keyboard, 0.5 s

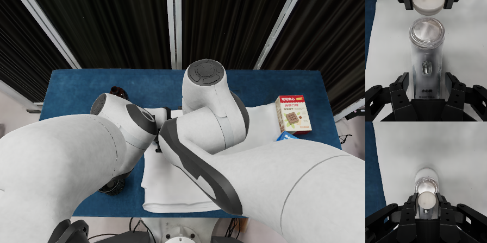R 42 692 248, 0 100 0, 2 0 -100, 28. L -26 785 249, 56 83 0, 0 0 -100, 58. Camera 857, 0 93 37, 100 0 0

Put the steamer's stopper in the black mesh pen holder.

R> x28 L> r1
